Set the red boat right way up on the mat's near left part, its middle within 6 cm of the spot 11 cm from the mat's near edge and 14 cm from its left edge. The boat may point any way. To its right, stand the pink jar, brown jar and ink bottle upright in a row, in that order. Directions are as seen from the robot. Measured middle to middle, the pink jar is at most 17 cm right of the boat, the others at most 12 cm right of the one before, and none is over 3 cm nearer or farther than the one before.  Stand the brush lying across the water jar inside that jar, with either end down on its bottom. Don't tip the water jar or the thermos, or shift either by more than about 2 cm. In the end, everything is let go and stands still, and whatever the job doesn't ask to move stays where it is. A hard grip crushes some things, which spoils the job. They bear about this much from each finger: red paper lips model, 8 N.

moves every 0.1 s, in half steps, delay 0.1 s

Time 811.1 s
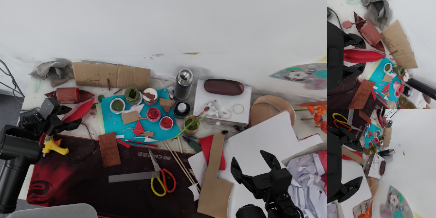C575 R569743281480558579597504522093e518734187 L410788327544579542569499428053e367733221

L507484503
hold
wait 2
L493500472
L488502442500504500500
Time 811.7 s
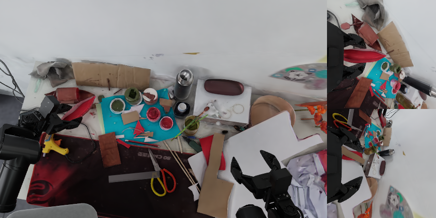C575 R569743281480558579597504522093e518734187 L412784326545579542568500427053e366732220

L483504432
L483502432
L484500428500504500500
L482502427
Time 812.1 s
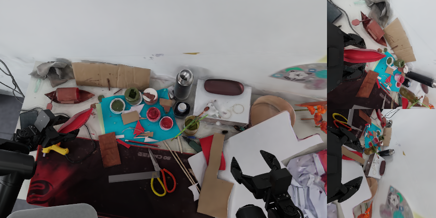C575 R569743281480558579597504522093e518734187 L410784313546579541567500425053e363731209

L487502450
L489500451500502500500
L486498439
L483502425498502499500
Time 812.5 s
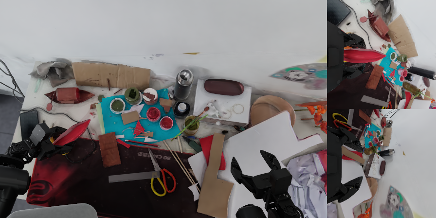C575 R569743281480558579597504522093e518734187 L407784301547579540565501424053e360729197

L489502451
L488502453500502500500
L486498439502504501500
L482502423
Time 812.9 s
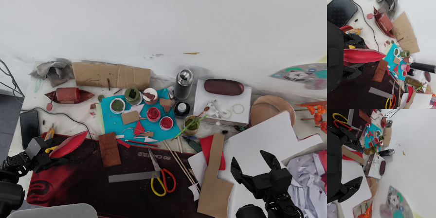C575 R569743281480558579597504522093e518734187 L405784290548578539563500422053e358724185

L487502450498502499500
L487502450e484464458
L484500441500502500500e482450444
L481504425499504502500
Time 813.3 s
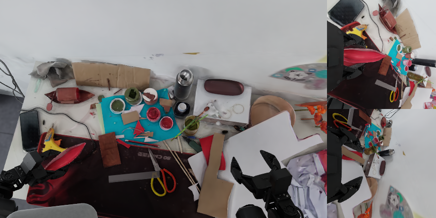C575 R569743281480558579597504522093e518734187 L403784278549578538561500421053e357717173

L487502450
L487512450
L486518441500502500500
L481528425497502501500e486440458
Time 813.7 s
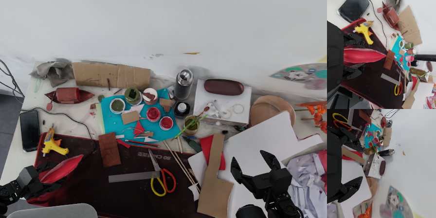C575 R569743281480558579597504522093e518734187 L401786267550578538559501420053e356708164

L484536451e481462482
L489546472
L497538490
L499528497
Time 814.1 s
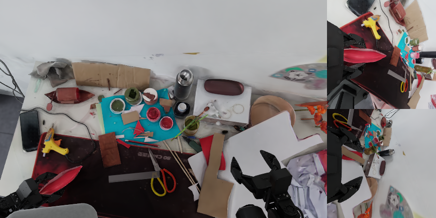C575 R569743281480558579597504522093e518734187 L399793258550579537559500419053e354701160

L501516503
L499510502e485500511
L498506499500500500519e483496511
L498506495497502501519
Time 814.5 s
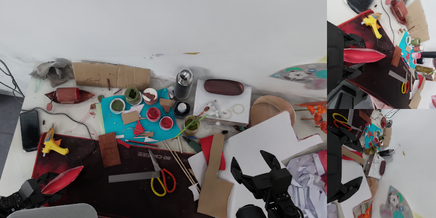C575 R569743281480558579597504522093e518734187 L399795259550578537559501419055e353702161

L498498495498500499514
L499492497500500500505
L493476497
L489460494
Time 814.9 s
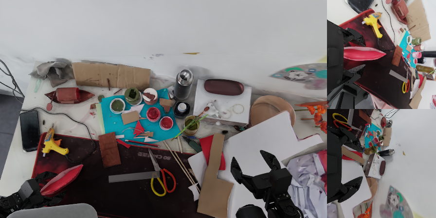C575 R569743281480558579597504522093e518734187 L399795258550579536559500419071e352701161

L478434490
L469414486
L434420488
L408434489
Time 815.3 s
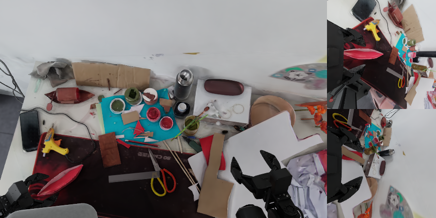C575 R569743281480558579597504522093e518734187 L394781256551578536558499419071e351693156

L419462495e485452488
L449484498e484470498
L471492498
L477494498
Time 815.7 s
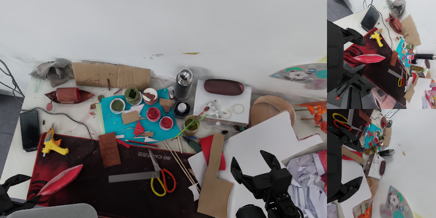C575 R569743281480558579597504522093e518734187 L382774254550579536559500419071e349685153

L481494499
L484496498
L485496499e488484504
L485496499e486484503
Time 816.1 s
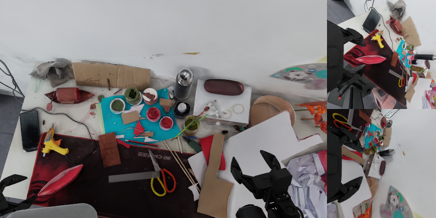C575 R569743281480558579597504522093e518734187 L379773254550579536559500419071e349683153

L485496499
L492498499
L496498499
hold
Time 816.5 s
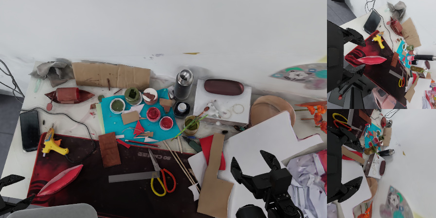C575 R569743281480558579597504522093e518734187 L377772254550579536559500419071e347681154

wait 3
R499502502499500497500e502500501
R502510507495498492500e504498500
R501520515488494481500e511498498
R500530522483490470500e517496496
R496536528480486463500e519494494
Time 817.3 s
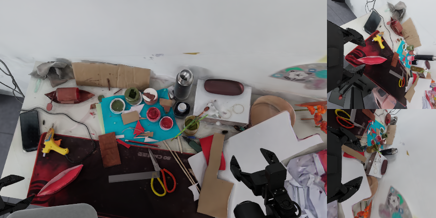C575 R570746284485564575597495524093e520734187 L377772254550579536559500419071e347681153

R494540532476484455500e524494494
R489538536475478448500e526492493
R480536537475472441500e527492491
R472534541478468438500e526490488
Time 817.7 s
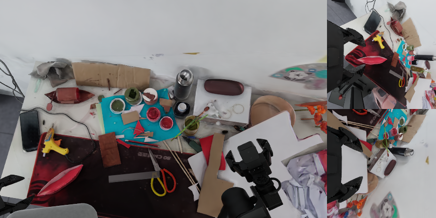C575 R570753290502578562586467538093e525732186 L377772254550579536559500419071e347681153

R459532540480464435500e526490486
R447530540480458433500e527488485
R428528537484452434500e527488485
R413526532488450436500e526486482
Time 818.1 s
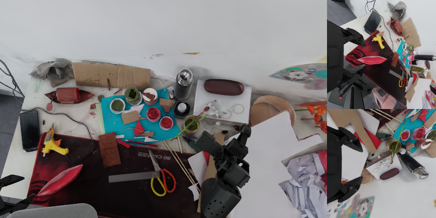C575 R563757299527579556549439563093e530730184 L377772254550579536559500419071e347681153

R398528526489446438500e526486482
R385530517491444443500e523486483
R379534504494446449500e522486481
R377536492493448455500e522486482
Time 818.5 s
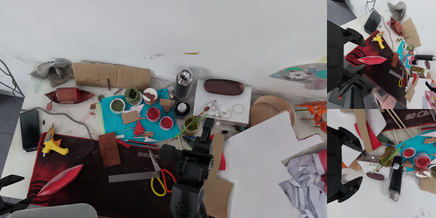C575 R543761304538566564493433574093e535727180 L377772254550579536559500419071e347681153

R380536483495450462500e521486484
R393534477497456469500e519486484
R410532473496464477500e514488486
R433524475497472484500e511492489
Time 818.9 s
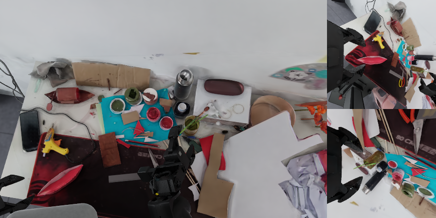C575 R521767302532558575452442566093e539725177 L377772254550579536559500419071e347681153

R461514483499484491500e507494492
R484508492500494496500e503498497
R496502499
hold
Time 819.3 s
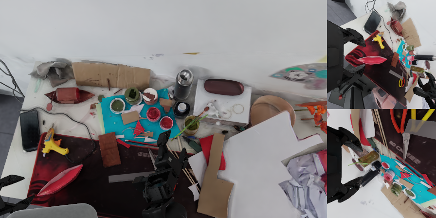C575 R514770299528557577443446561093e540724176 L377772254550579536559500419071e347681153

hold
hold
R503504510500498500460
R504508517500498500460
R508510518500500500460
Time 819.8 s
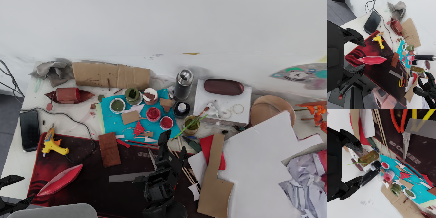C575 R514770300527557577442446561079e540724177 L377772254550579536559500419071e347681153

R505508515500500500464
R502508511500500500479
R502508511500500500488
R502508511
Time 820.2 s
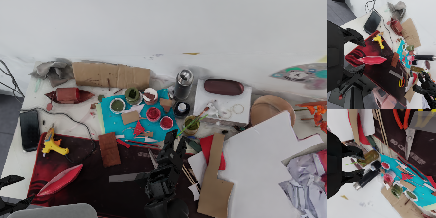C575 R516772302527557577442446561037e540725179 L377772254550579536559500419071e347681153

R500506511
R499504508
R499502504500498500466
R499502502500498500466
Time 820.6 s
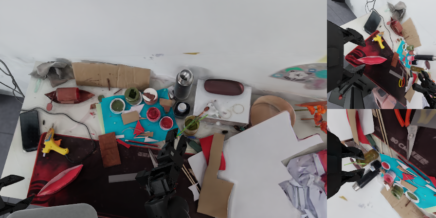C575 R516773304527557577442446561030e540725180 L377772254550579536559500419071e347681153

R500502500498500499476
R500502500498500499495
hold
hold
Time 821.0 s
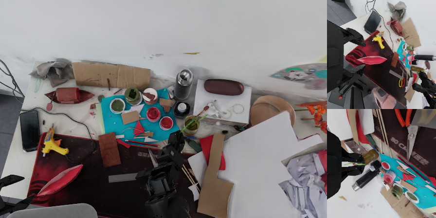C575 R516773304527557577441446561005e540725180 L377772254550579536559500419071e347681153

R497498503
R493494506
R489488511
R484482515
R482478519
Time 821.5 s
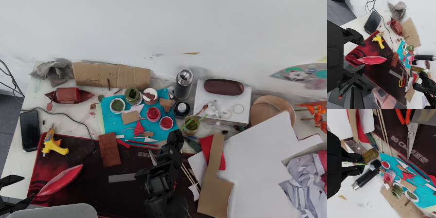C575 R515772306527558577441447561005e539726181 L377772254550579536559500419071e347681153

R489486513
R496494505
hold
hold
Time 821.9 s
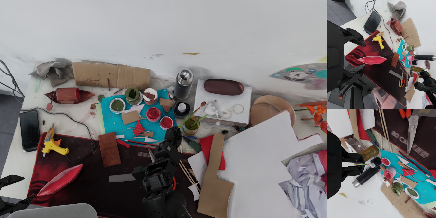C575 R513770308527557577441446561005e538727183 L377772254550579536559500419071e347681153

R492490499500504511496
R485480499499510519496
R488478498499510519496
R488478498499508519496
R490476498500510522496
